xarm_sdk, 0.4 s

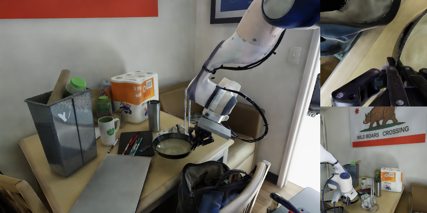R 555 -19 94, 25 34 -91, 57 70 42, 6. Camera -55 507 620, 80 -47 -37, -51 -86 -3
arm.set_servo_cartesian([554.6, -19.4, 94.4, 154.9, -0.9, 141.5])
arm.set_gripper_position(57)

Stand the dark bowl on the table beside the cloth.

arm.set_servo_cartesian([576.7, -23.5, 61.5, 153.3, 0.7, 141.7])
arm.set_gripper_position(4)
